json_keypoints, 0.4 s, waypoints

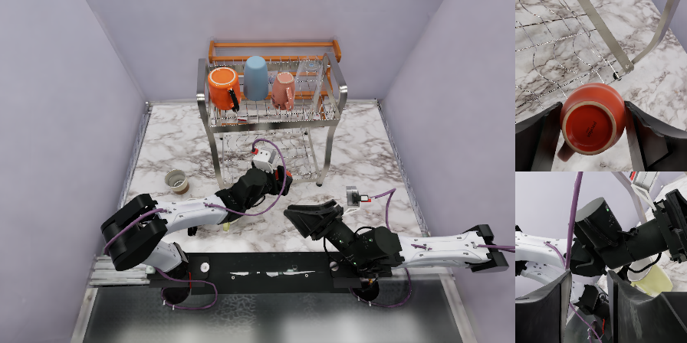R 97 -52 288, 68 70 21, 59 -34 -73, 36. L 270 -46 147, 73 -62 -28, -48 -77 42, 65. Camera -113 42 855, 49 -1 -87, -1 -100 0
{"right": {"points": [15.4, -136.4, 262.4, 80.5, -42.6, 308.7, 113.4, -61.8, 267.5]}, "left": {"points": [181.6, 27.8, 180.8, 249.4, -78.7, 164.7, 290.1, -13.7, 128.8]}}

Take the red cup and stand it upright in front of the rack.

{"right": {"points": [30.8, -146.4, 259.0, 82.7, -43.8, 303.3, 123.5, -66.5, 273.0]}, "left": {"points": [133.8, 62.6, 229.0, 197.3, -41.5, 228.2, 210.8, -23.8, 190.5]}}
